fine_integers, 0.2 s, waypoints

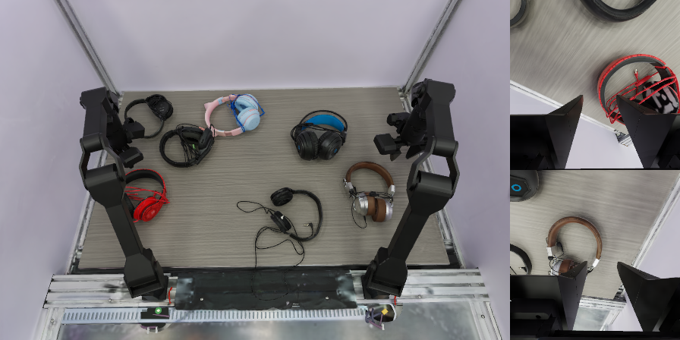R 352 -414 139, -12 0 -99, 16 -99 -2, 45. L 379 440 90, -18 2 -98, -73 -67 13, 51. Camera -171 9 960, 51 2 -86, 0 -100 -2
35231,-41385,13931,-31149,-2531,1800,4512,37948,44046,9008,28047,-12492,-2724,5088

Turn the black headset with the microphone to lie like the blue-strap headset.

35212,-41389,13955,-31202,-2440,1785,4501,40824,42029,9087,29870,-11233,-1996,5060
